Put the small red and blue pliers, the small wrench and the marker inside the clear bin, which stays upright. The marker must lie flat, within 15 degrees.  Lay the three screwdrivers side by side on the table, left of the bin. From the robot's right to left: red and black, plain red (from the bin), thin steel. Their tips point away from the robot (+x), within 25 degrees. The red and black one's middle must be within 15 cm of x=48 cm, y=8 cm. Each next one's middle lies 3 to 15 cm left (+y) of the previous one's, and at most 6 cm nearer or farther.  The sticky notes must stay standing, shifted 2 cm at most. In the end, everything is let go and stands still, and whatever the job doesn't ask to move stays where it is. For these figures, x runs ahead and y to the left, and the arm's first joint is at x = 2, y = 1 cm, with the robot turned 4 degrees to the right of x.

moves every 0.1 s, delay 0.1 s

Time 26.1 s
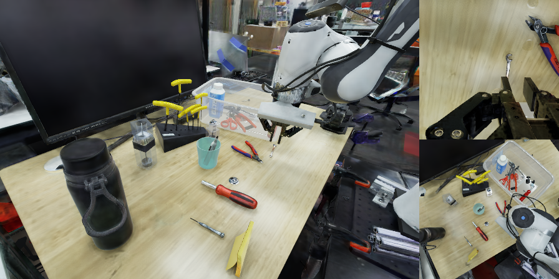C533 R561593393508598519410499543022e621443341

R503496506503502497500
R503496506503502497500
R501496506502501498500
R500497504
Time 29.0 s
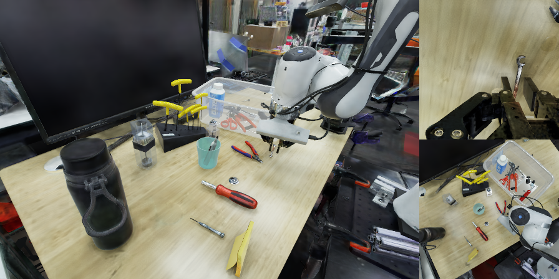C533 R563607398510597522409500542022e609449349

R499503501
hold
hold
hold
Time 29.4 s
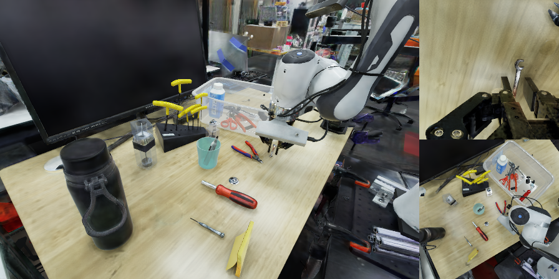C533 R563608398510597522409500542022e608450350

hold
R501500500
hold
R501501500
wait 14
R500500499500500500478
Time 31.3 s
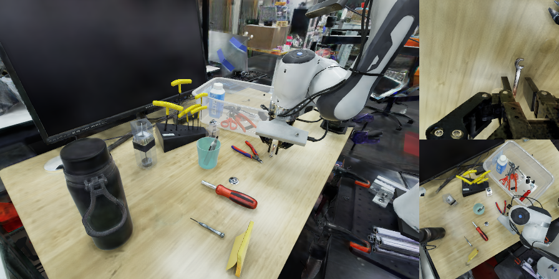C533 R563608398510597522409500542022e608450350

R500499499500500500478
R500500499500500500481
R500500499500500499491
R500492497500500499495
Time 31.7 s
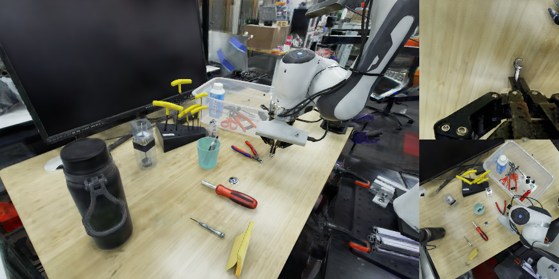C533 R563608398510597522409500542006e608450350

R499485496500500499495
R496469492500500499495
R495452489
R490431486
